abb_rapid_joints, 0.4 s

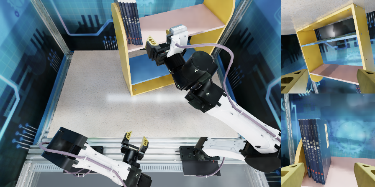R joints 51 68 78 5 25 -8, 293 -60 525, 89 41 21, 41 -91 3, 59. L joints -112 100 58 -69 -71 82, 57 20 155, 93 -25 -29, 32 92 24, 60. Camera -114 0 849, 50 0 -86, 0 -100 -1
T_ROB_R: MoveAbsJ [50.7,68.3,77.5,4.6,25.4,-7.9], vmax, fine, tool0;
T_ROB_R: g_MoveTo 59.4;
T_ROB_L: MoveAbsJ [-112.0,100.1,58.1,-69.3,-71.4,81.8], vmax, fine, tool0;
T_ROB_L: g_MoveTo 59.7;

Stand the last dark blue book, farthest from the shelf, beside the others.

T_ROB_R: MoveAbsJ [48.5,65.5,78.4,-6.7,20.9,-2.6], vmax, fine, tool0;
T_ROB_R: g_MoveTo 59.9;
T_ROB_L: g_MoveTo 59.5;
